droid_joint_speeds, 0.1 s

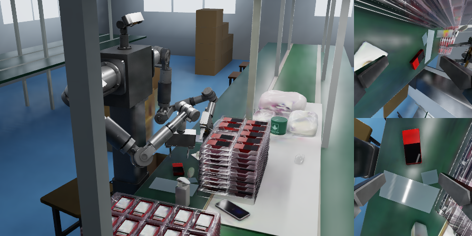R joints 138 -98 -134 -83 48 113 -46, 277 16 143, -14 25 -96, 95 32 -6, 80. L joints -85 -86 85 -118 -60 106 -17, 324 280 116, 0 -79 -62, 0 -62 79, 80. Camera 857 -1616 978, -32 88 -34, 94 34 0

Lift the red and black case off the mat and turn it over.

[0.01, -0.48, -0.66, 0.77, -0.47, -0.48, -0.21, 0.00, 0.00, 0.00, 0.00, 0.00, 0.00, 0.00, 0.00, 0.00]
